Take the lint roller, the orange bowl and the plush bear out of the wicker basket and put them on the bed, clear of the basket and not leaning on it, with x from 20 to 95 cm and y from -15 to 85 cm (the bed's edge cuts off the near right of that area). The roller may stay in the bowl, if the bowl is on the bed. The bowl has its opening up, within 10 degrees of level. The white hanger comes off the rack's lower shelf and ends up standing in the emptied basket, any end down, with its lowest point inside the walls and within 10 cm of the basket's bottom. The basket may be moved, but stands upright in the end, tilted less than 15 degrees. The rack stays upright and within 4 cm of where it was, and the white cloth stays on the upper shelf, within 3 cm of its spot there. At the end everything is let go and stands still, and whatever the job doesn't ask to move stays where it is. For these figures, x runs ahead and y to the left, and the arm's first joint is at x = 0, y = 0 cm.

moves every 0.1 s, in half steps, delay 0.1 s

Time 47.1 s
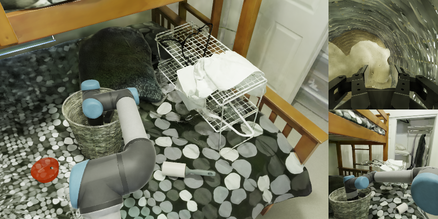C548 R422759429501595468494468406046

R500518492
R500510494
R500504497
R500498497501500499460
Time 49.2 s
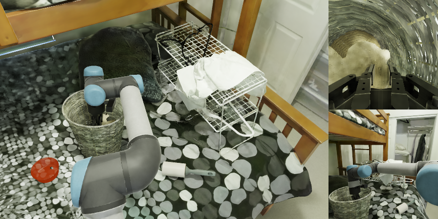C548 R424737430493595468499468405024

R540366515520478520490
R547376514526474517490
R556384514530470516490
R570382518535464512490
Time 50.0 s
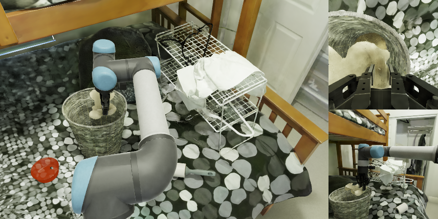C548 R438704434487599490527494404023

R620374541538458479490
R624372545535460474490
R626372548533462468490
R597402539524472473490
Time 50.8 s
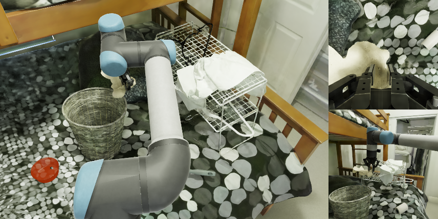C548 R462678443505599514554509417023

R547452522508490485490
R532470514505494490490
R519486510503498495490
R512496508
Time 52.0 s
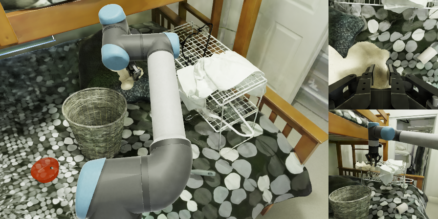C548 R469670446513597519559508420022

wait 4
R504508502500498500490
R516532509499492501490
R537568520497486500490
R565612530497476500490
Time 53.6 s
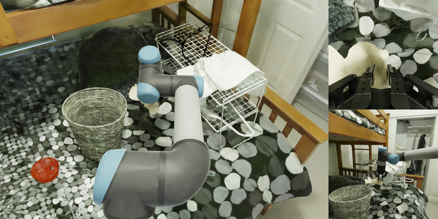C548 R494713451508598519581505441022

R607680431500460497490
R601670415500460497490
R597666402502460496490
R588654397502460496490
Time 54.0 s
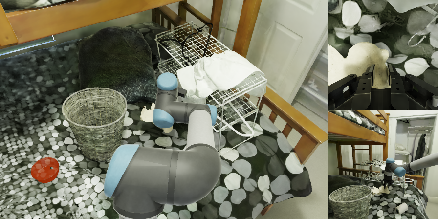C548 R508737443506598520590504457022

R572628403502466496490
R552592424503474497490
R533558447501482499490
R519532467501490499490
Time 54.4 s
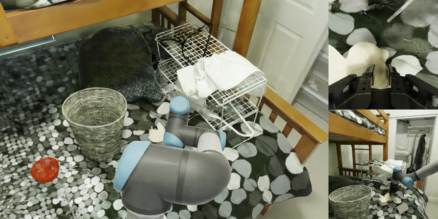C548 R517753432504598522595502470022

R511514482
R505504490
R503500495
R502498496
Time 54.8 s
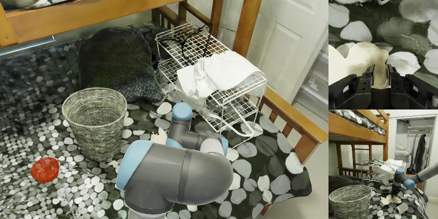C548 R519756430504597522596502473022

R501498499
R501496499
R500496500
hold
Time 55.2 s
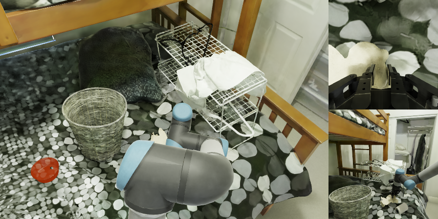C548 R519756429504597522596502473021

hold
R500504503
R500510503
R500512503
R499516501
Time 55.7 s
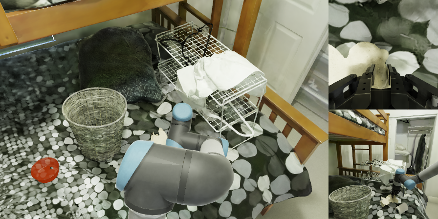C548 R519756429504597523596502473021

R500516500500500500523
R500516500499500501523
R499514499499500501523
R499514499499500501523
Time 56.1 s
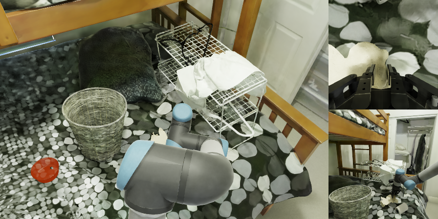C548 R519756429504597523596502473025

R500492494500500500515
R502472487
R510444478506498497500
R517418468510498496500
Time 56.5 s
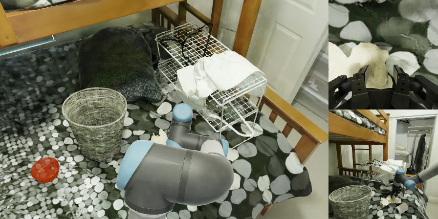C548 R519756429504597523596502473044

R535390455516496494500
R548370443523496490500
R565356434529494487540
R578350428535492485540
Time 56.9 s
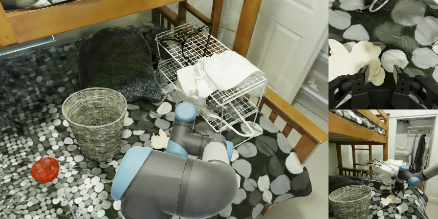C548 R523744424506596529597502475044

R564384443529494487540
R571384442531494486540
R577382439532494485526
R588370437536492484511
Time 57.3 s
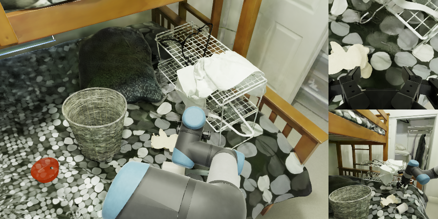C548 R531728417510590542597500478079

R599360433541492482500
R578390449532494485500
R578394452532494485500
R576396456532494485500
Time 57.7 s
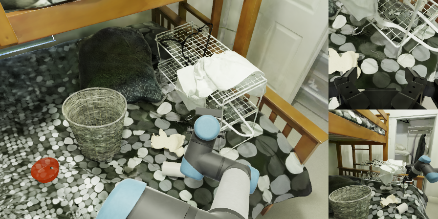C548 R542713409514582555598496480085

R570404461531494486500
R563412465526494487500
R545438476519496491500
R529460485513498494500
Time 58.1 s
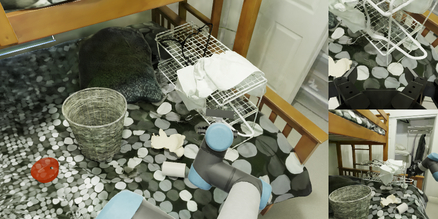C548 R550702405517574565598493482085

R515478492507498496500
R507488496
R503494497
hold
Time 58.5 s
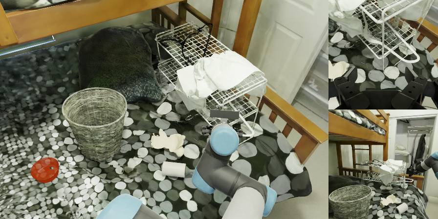C548 R553698403518571568598492482085

hold
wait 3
R504504504497498500500
R516514512494492500500
R534528526490484498500
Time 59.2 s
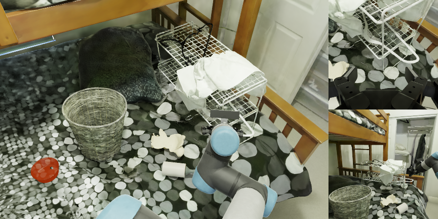C548 R553698403518571568598492483085

R557544540486472496500
R581562551483462493500
R600576558482454492500
R617586559483446493500
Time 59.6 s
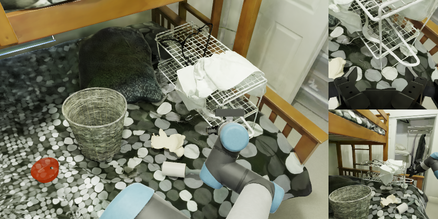C548 R559702407512574566599489493085

R627592558486444494500
R632594551489442497500
R629592545495446497500
R620586535497450500500
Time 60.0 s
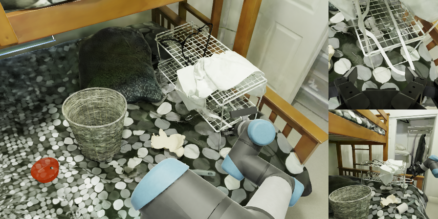C548 R573713414500578563598487517085

R603574528500458500500
R578556518501470501500
R552538513503480500500
R531524507501490501500
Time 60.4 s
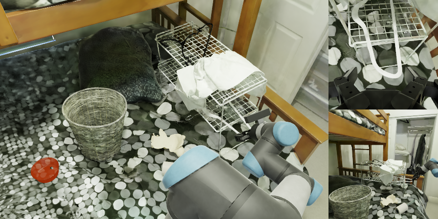C548 R586721417489578561593487534085

R517514504
R508508503
R505506503
R503504503
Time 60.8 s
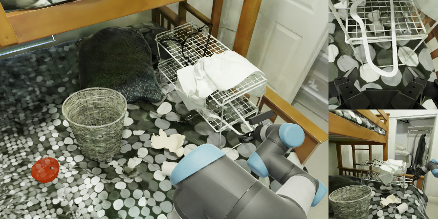C548 R588723418486578561592487537085

R503504503
R501502501
hold
hold
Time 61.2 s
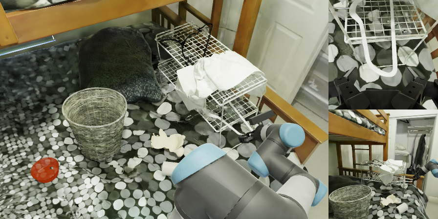C548 R589724418486578561592487537085

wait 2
R497508508
R495514518500500497500
R495516521
R491520526
R490524531
R490522528
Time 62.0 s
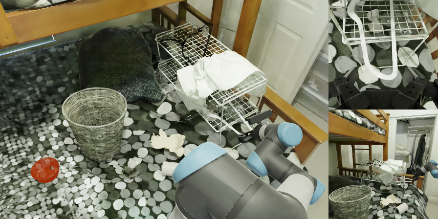C548 R588726420487578561592486537085

R490524531
R488526532
R491522529
R491520526
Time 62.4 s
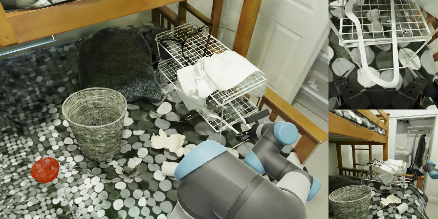C548 R587728423487578561592486537085

R493514519
R494510514
R495506510499500499460
R495502507499500499460
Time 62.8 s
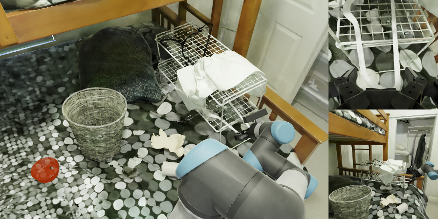C548 R587730426487578561592486537085

R496502504499500499460
R497500503
R499500501500500500460
R499500501500500500460
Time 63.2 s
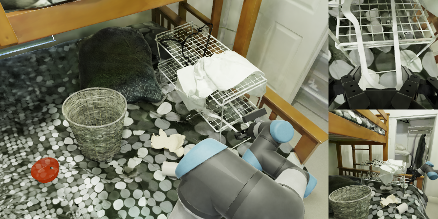C548 R586731426487578561592486537070

R500500500500500500460
hold
R503488500499496496490
R504474502499494490490
R510462496496492490490
R516452491496494490490
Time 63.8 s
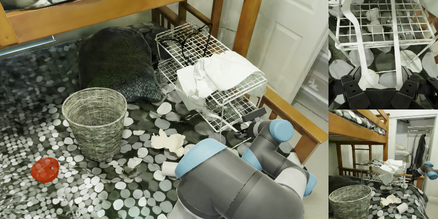C548 R587730427488579560591485538070

R522450483496496493490
R528448477495498494490
R531452472495500497490
R534454469494500500490
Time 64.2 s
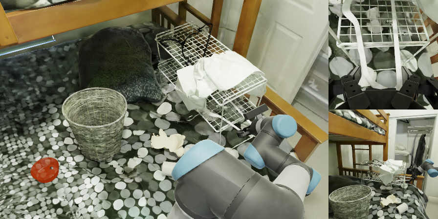C548 R588726425489581558590483541070

R527462476
R521472481
R515480489
R510484493
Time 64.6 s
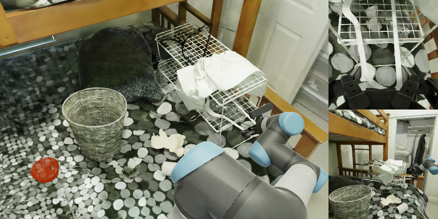C548 R591722422489582556590484541070

R507486496
R506488497
R503488497
R501492499
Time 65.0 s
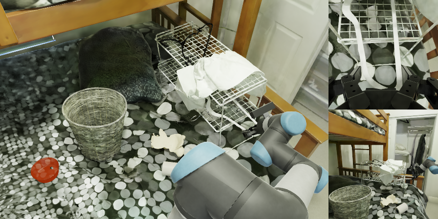C548 R592721422489582556590484541070

R500496500
hold
hold
hold
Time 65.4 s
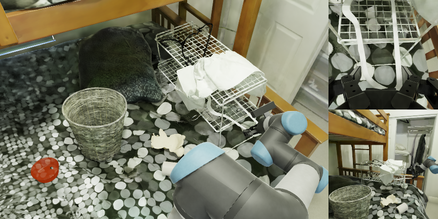C548 R592720422489582557590484541070

hold
R510506499497500511490
R520508498495500521490
R531510499491500529490
R537510499491498535490
R543510499490498536490
R543508499489498539490
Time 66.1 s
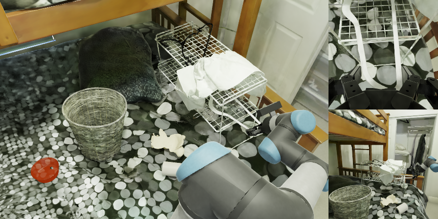C548 R595720422481582554591494541070

R544506501488498538490
R544504501488496538490
R545504502485496537490
R545504502485494537490
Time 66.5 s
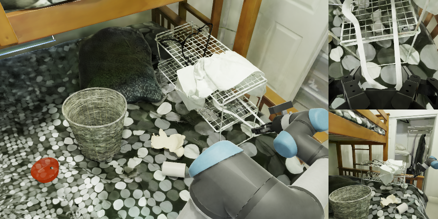C548 R601720422467580550590510542070

R545504502482494537490
R544504501481492539490
R545506500481492539490
R544508498481494539490
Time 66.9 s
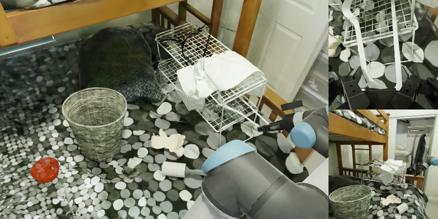C548 R606720422454577544586526544070

R544510495484494536490
R544514493484496533490
R543516488486496529490
R542518487487498525490
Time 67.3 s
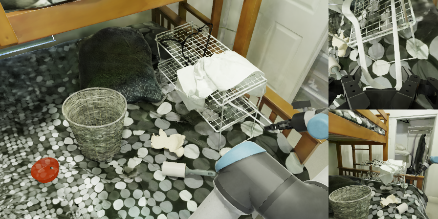C548 R611720422442572537580542543070

R537516478492498518490
R533514471494500511490
R524512473495500507490
R523510469
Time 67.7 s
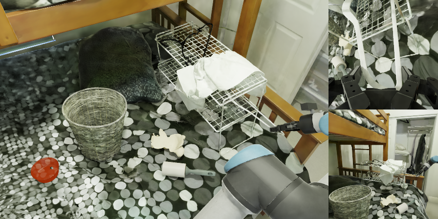C548 R616721420436569534576549542070

R523508466
R517508471
R519508467
R520506466
